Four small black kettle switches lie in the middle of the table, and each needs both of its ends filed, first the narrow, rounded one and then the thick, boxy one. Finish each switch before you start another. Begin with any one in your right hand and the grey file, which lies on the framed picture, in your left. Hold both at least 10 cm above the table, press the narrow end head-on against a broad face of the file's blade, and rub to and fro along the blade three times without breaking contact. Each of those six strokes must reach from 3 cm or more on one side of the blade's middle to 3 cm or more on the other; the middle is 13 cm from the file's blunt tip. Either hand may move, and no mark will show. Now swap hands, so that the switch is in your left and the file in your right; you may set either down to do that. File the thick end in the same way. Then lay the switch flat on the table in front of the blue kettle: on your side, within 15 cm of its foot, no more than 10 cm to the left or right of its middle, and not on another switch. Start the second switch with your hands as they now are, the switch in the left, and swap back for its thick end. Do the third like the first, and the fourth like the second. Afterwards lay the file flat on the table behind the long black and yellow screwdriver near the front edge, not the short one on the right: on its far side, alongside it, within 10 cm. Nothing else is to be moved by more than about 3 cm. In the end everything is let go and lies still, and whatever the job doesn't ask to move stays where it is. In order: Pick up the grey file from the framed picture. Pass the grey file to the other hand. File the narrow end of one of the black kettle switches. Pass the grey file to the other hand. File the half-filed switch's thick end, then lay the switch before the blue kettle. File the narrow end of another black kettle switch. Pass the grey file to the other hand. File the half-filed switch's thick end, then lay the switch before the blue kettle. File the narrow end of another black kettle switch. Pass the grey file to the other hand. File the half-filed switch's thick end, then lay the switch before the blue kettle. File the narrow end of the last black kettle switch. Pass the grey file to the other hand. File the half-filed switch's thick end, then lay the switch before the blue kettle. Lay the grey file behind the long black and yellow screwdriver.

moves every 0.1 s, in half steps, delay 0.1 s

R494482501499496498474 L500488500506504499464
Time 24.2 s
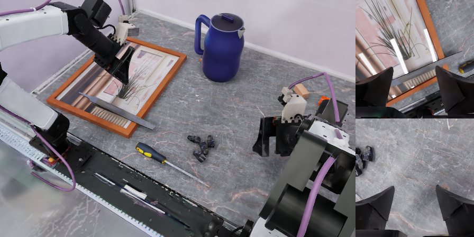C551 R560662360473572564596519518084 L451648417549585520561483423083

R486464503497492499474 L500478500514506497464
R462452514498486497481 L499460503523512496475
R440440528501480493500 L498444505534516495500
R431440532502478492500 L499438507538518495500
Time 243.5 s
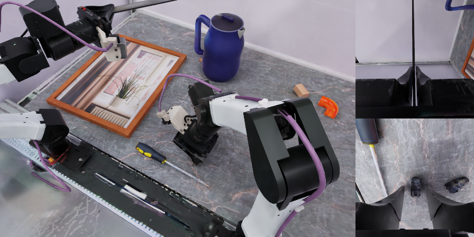C551 R509673358472595516551501586044 L456591418572501569499600500005

hold
hold
R503500501500500500460
R503500501500500500460
R503500501500500500469
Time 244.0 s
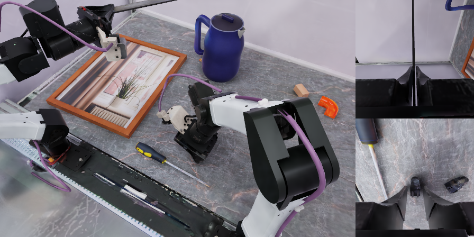C551 R509673358472595516551500586025 L456591418572501569499600500005

R502500499500500500482
R502500499500500500482
R502500499500500500482
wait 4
R500482504506500503490 L514502483500502500495
R497462511514500504490 L528504468500504500495
R495440516523502508490 L547508449502506499495
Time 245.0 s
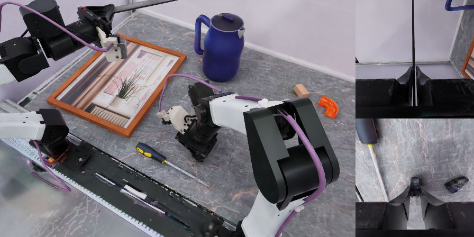C551 R509673358472595516551500586019 L457591417573501568499600500005

R494420522531502510490 L553512443502504499495
R496410525536504512490 L553518448
R496434521526504511490 L531522474499490503495
R499448523524508510490 L529526475499488503495
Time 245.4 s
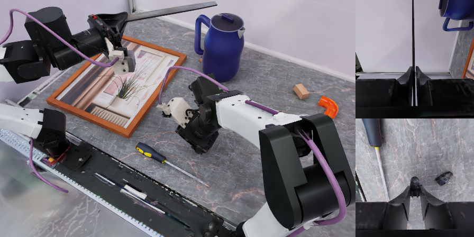C551 R509663361468591528551491585019 L467590405580498560501600501005

R503458526525514511490 L531526469499488503495
R508454530528518514490 L544526455499490503495
R508454530527516512490 L541528459500496504495
R506446540530518513490 L537530464501496506495
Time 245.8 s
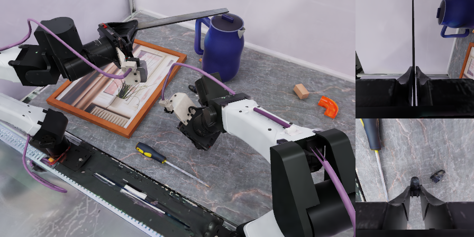C551 R509659362466587537555486582019 L474591397580498560501600501005

R505448543531520515490 L532526464501494502495
R510448543534522516490 L544530451499496503495
R509452536528518514490 L540532457
R509440545535522517490 L533546465501500506495
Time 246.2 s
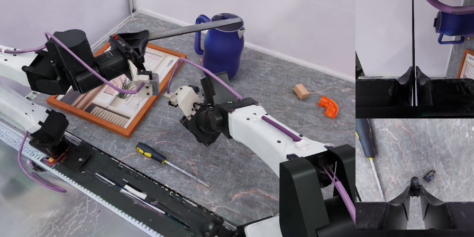C551 R510655365465581548562481576019 L481593390581498559501600501005

R510430551541526521490 L523552476
R515424556547530527490 L514548483
R516412562553532530490 L511550487501498506495
R514404567555532533490 L503536496502500508495
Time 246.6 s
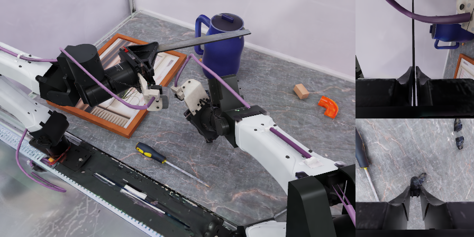C551 R512650369465570562571476567019 L485598386581498559502600500005

R514402570557530533490 L498524501501498506495
R515398569558528534490 L498524501502498508495
R516396566559528536490 L498526501503498510495
R518390565560528538490 L498528501503498510495
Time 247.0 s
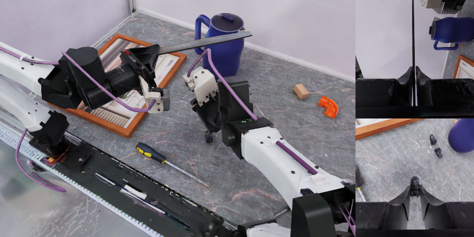C551 R514643376467552578582475552019 L486598385581497559504600500005

R517386564563526539490 L500528500503500510495
R517380564563524539490 L500526500503500510495
R520378560563524540490 L500518500502500508495
R519378558563522540490 L502512499501500506495
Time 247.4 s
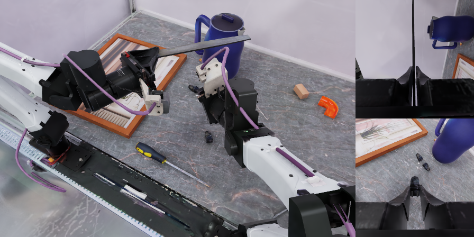C551 R516634383470530591590478537019 L485600385581498559502600501005

R521386555562520541490 L502508499
R518404540550516532490 L502508499
R517402531549514530490 L502508499
R517402523548512528490 L500504500
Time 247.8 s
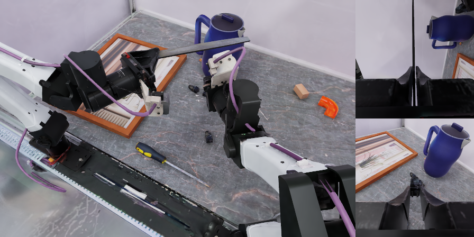C551 R517626390474508596595486526019 L485601385581499559501600501005

R516408521545510528490 L500502500
R516426516535510522490
R515430510533508518490
R515432506530508518490
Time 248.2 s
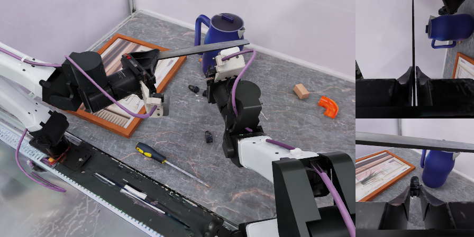C551 R518620393478492597597492522019 L485601385581500559499600502005

R514436504530508518490
R513444502528508517490
R513446502527506515490
R510450501524506514490
